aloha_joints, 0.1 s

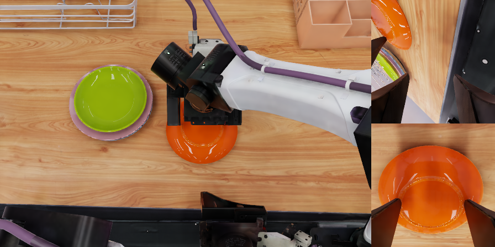R joints 53 112 77 -42 15 51, 248 -9 35, 33 1 -94, 0 -100 -1, 84. L joints -99 118 79 -58 -42 -10, 59 -18 57, 67 0 -75, -75 2 -67, 56. Camera -8 14 698, 35 2 -94, 1 -100 -1
[-1.723, 2.060, 1.384, -1.016, -0.727, -0.178, 0.66, 0.919, 1.959, 1.346, -0.732, 0.259, 0.895, 1.00]

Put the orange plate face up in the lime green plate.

[-1.723, 2.051, 1.376, -1.007, -0.719, -0.176, 0.67, 0.922, 1.980, 1.352, -0.770, 0.235, 0.894, 1.00]
